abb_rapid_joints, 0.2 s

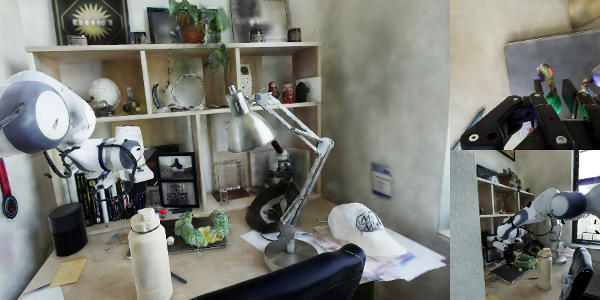R joints 24 49 -1 -73 3 123 86, 697 296 113, 1 4 -100, 92 40 2, 29. Camera 63 -385 523, 88 44 -19, 43 -90 -6
MoveAbsJ [23.5,48.6,-1.4,-73.0,2.9,122.9,86.5], vmax, fine, tool0;
g_MoveTo 28.5;

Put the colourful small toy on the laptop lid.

MoveAbsJ [25.8,56.1,-2.5,-64.3,1.7,120.5,90.0], vmax, fine, tool0;
g_MoveTo 0.0;
